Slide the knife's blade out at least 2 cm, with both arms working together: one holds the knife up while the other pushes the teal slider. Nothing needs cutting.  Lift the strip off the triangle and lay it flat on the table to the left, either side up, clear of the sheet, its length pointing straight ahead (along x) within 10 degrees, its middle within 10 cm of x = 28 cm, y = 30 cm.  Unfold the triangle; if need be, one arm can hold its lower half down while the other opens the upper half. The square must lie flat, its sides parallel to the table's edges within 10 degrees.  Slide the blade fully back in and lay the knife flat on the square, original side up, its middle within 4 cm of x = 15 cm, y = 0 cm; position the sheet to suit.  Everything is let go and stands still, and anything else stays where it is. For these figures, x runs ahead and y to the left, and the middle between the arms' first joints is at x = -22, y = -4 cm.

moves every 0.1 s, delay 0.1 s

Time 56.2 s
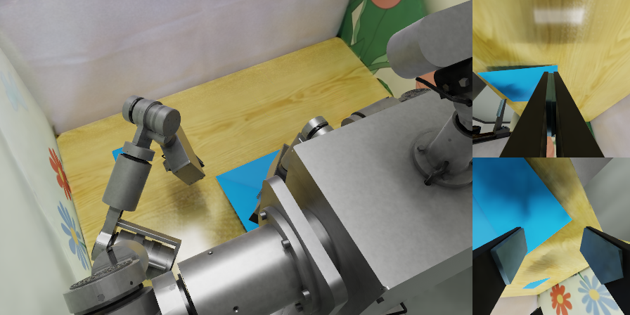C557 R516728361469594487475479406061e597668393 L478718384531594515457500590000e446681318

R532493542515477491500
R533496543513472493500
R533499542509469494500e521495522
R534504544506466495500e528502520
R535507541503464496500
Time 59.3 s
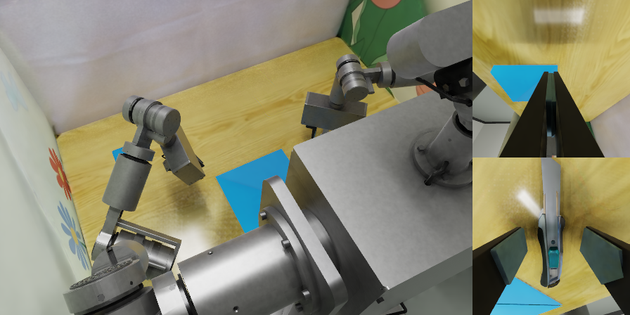C557 R564743421500600500597500475061e626668413 L478718384531594515457500590000e446681318

R500503500
R500503500
R500503500
R500503500
R500503500
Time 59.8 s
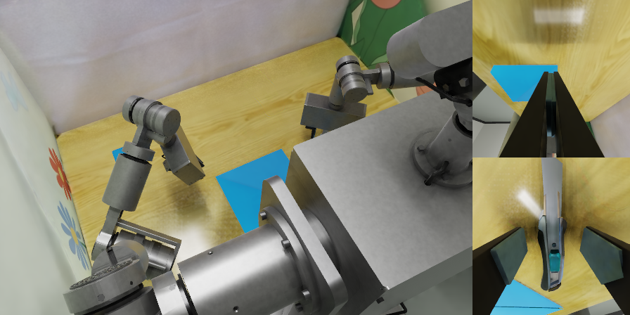C557 R563744421500600500597500474061e626668413 L478718384531594515457500590000e446681318

R500502500
R500502499
R500503499
R500503500
hold
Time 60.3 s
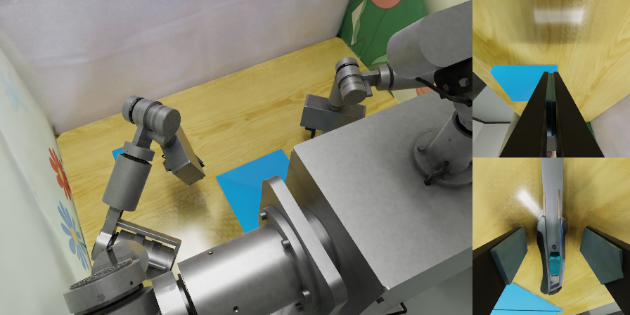C557 R563745421500600500597500474061e626669412 L478718384531594515457500590000e446681318

R500501500
R500502500e500505496
R500502500e500505496
R500503499
R500503499
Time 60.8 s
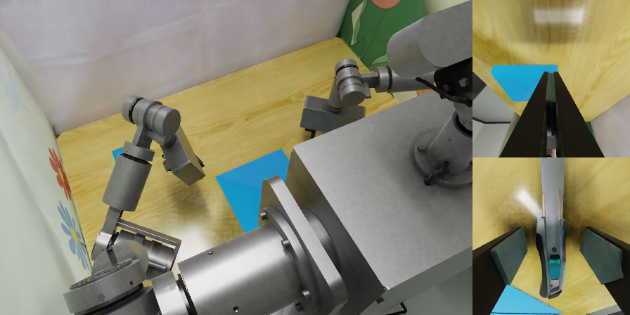C557 R564746421500600500597500475061e626670411 L478718384531594515457500590000e446681318

hold
R500500500500500500460
R500500500500500500460
R500500500500500500460
R500500500500500500469
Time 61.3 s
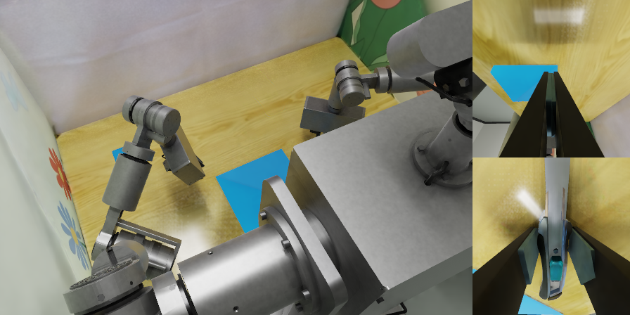C557 R563747421500600500597500475033e626670411 L478718384531594515457500590000e446681318

R500500500500500500469
R500500500500500500469
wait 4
R499488500
R499475499
R485476492500508501490
R472483484500517500490
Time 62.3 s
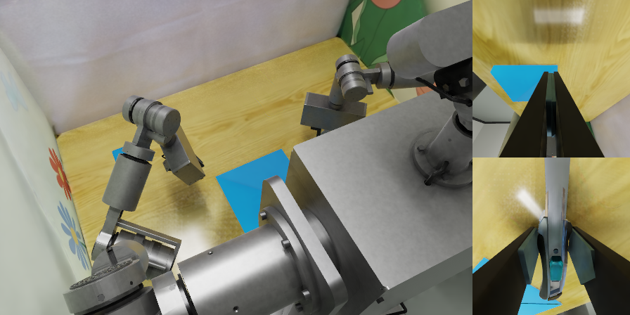C557 R562740419500600500595500469033e622669410 L478718384531594515457500590000e447681318

R464488478500521500490
R458492474500522501490e460504476
R457494473500523501490e458502472 L517497500501501496500
R457494471499524500490 L534494500503501492500
R457494473500524500490 L549494501506500487500
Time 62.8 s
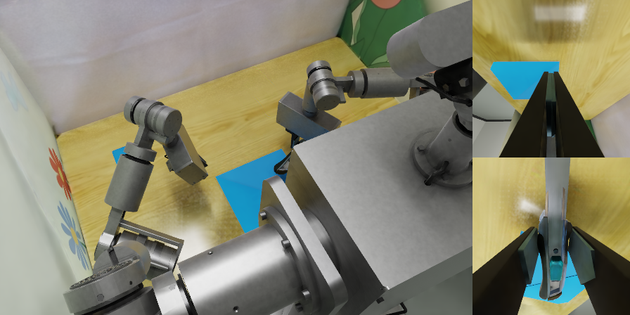C557 R541736406501600499573499431033e604666401 L485717384536592517457500590000e450682318

R458494474500523500490 L557494502507500484500
R466495478500519500490 L549502505504500491500
R473496483500515500490 L539509508
R482496489500510500490 L530510508
R493496501503505499490 L520510507
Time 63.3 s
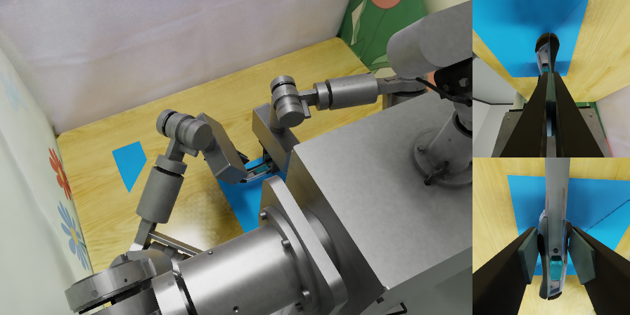C557 R524733394499600499546499411033e588657393 L509719388549584523458499591000e461687316

R496499500 L513507505
R499499502 L508504503
L504502502e494498502
Le493498502
hold
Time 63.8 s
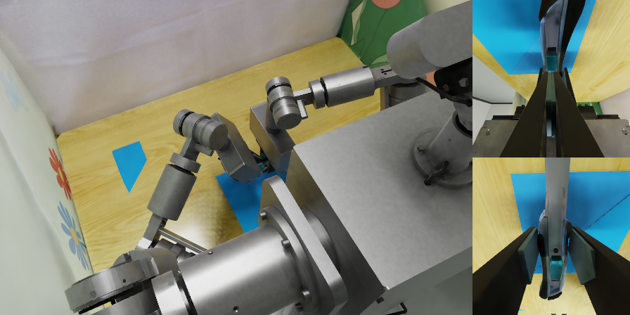C557 R523733395500600500544500410033e585651395 L514721389549584523458500591000e464687317

hold
hold
L503504501
L507508503
L506506502
L506506502
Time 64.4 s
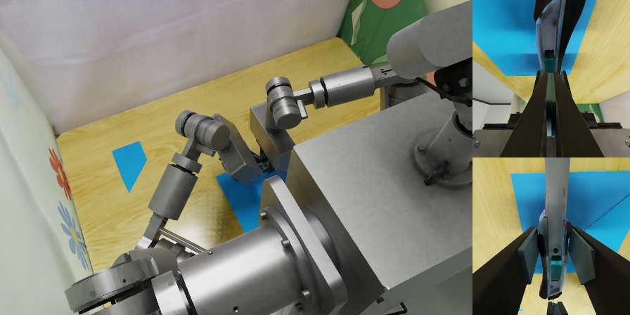C557 R523733395500600500544500410033e585651395 L514723390549584523457500590000e464687317

L508509503e497499502
L509510503e497498502
L506508502
L505507501
L504509501
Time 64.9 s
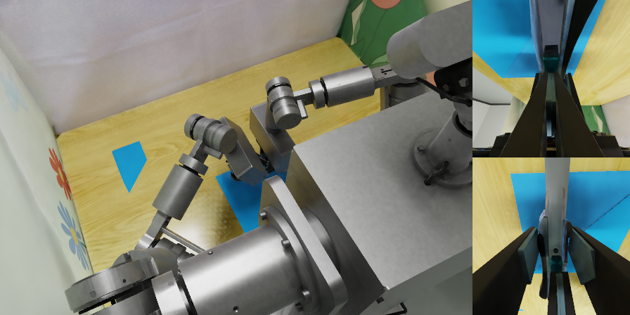C557 R523733395500600500544500410033e585651395 L518728392548584524457500590000e464686318

L502507500
L500506500
L496504498
L491503495e488501496
L489503494e486501495
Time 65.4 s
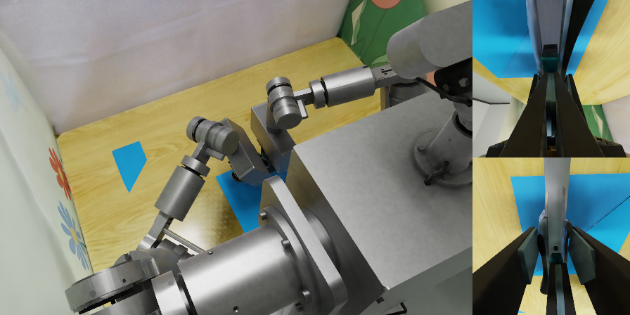C557 R523733395500600500544500410033e585651395 L518729392550583524457499590000e463687317

L488503494
L489503495
L489503494
L490503494
L490503495
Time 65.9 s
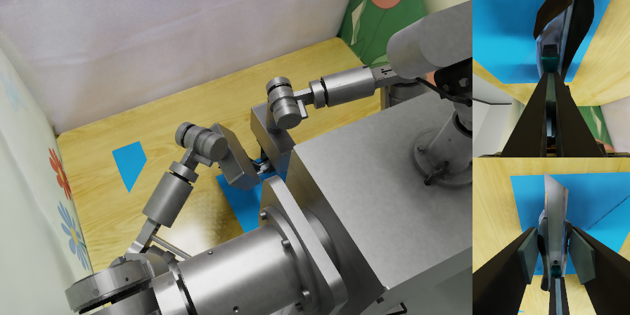C557 R523733395500600500544500410033e585651395 L513730389549583524457499590000e459688314

L493502497
L497502498
hold
L500496499
L500492499
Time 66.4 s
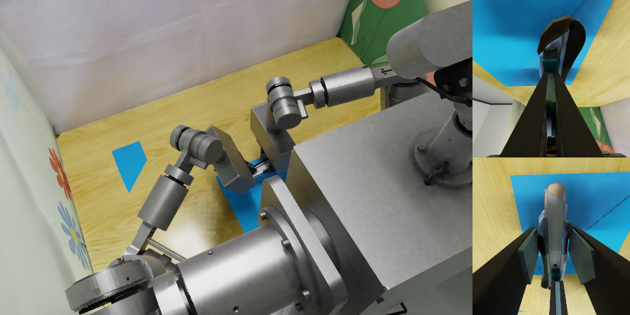C557 R523733395500600500544500410033e585651395 L511731388549584524457499590000e457688313

L498489499
L496487499
L496487499
L495489498
L494490498
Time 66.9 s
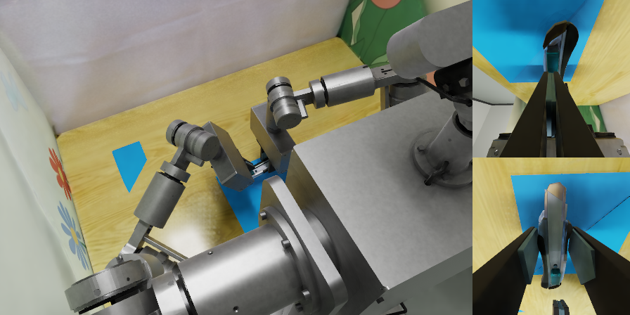C557 R523733395500600500544500410033e585651395 L509725387549584523458500591000e456687314

L496495499e503501499
Le505502499
hold
hold
hold
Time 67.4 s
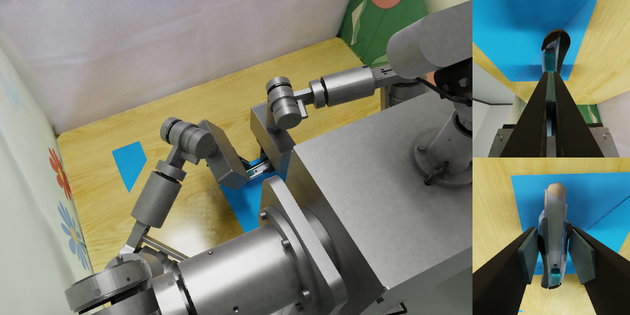C557 R523733395500600500544500410033e586652395 L507723387548584524457499590000e454686314

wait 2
R498508500498500503490 L487495497498500502500
R495517499497500506490 L475491494497500505500
R496523499497500506490 L462487492497500509500
R496526499496500507490 L454484490496500511500
R498521499498500504490 L459486492496500509500e495492508
R501514500 L469489494497500507500e503496506
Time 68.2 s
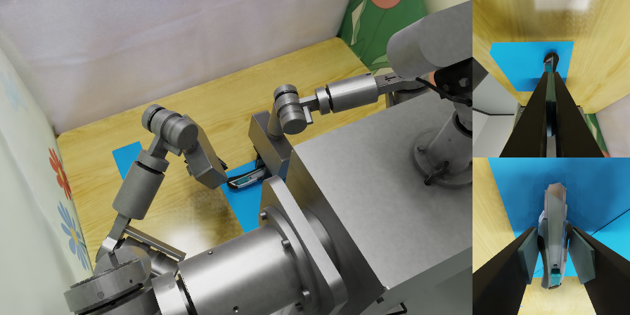C557 R520743394489599495544500410033e589657396 L490718382537591517457500590000e448683317

R499508499 L482492497498499504500
R500506499 L489495499499500503500
R500503500 L495498499
Le504502500
R500500500500500500529 Le505502499
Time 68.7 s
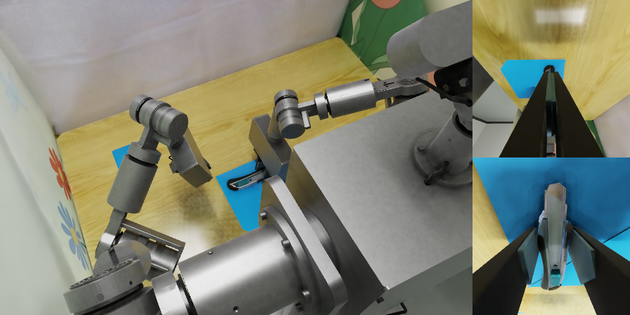C557 R520746395489599495544501410033e589659394 L482715380530594514457500590000e448681319

R500500500500500500529
R501501500500500500521
hold
hold
hold
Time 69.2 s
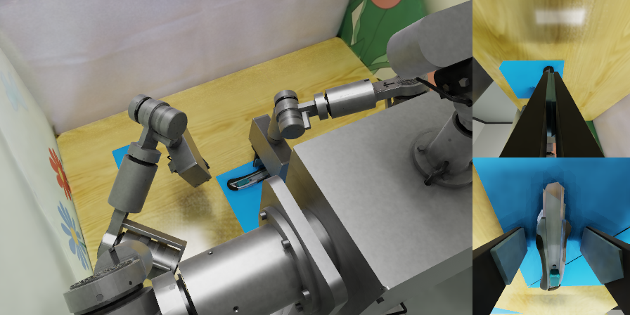C557 R520746395489599495544500410061e590658395 L482715380530594514457500590000e449682319

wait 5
R500487500
R500475500
R507465504
R513459508
R511467507
R510476506e511503509
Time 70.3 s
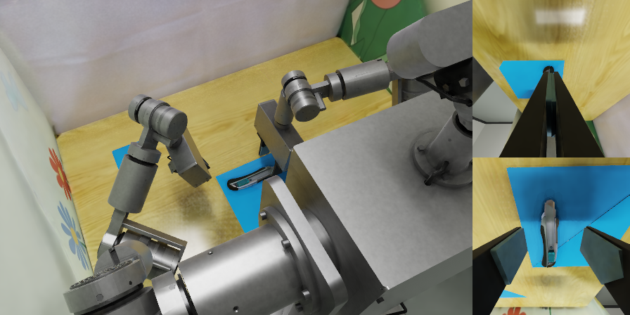C557 R524729396489599495544500410061e594655403 L482715380530594514457500590000e449682319

R505489504e506507501
hold
hold
hold
hold
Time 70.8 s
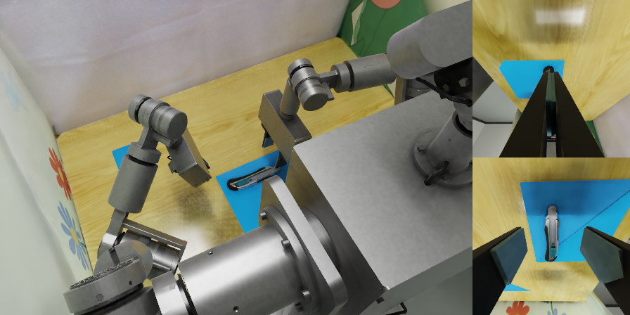C557 R526726397489599495544501410061e597655405 L482715380530594514457500590000e449682319

hold
hold
hold
hold
hold
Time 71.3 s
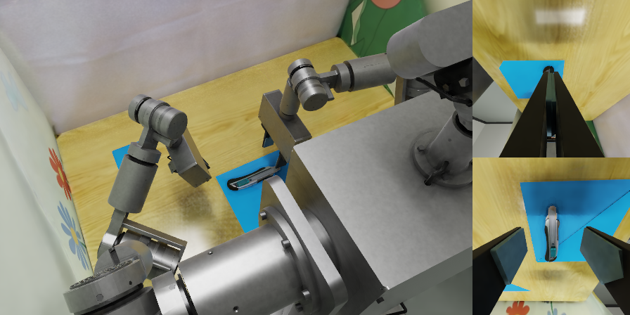C557 R526726397489599495544501410061e597655405 L482715380530594514457500590000e449682319

hold
hold
hold
hold
hold
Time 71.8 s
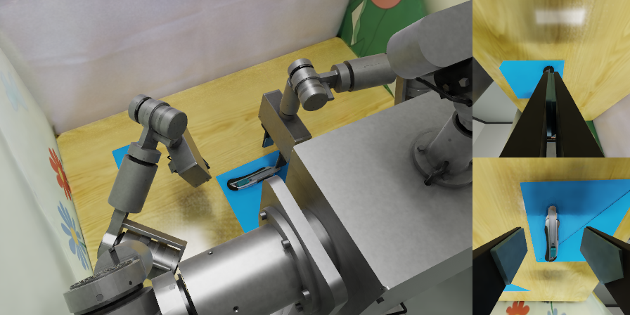C557 R526726397489599495544501410061e597655405 L482715380530594514457500590000e449682319

done
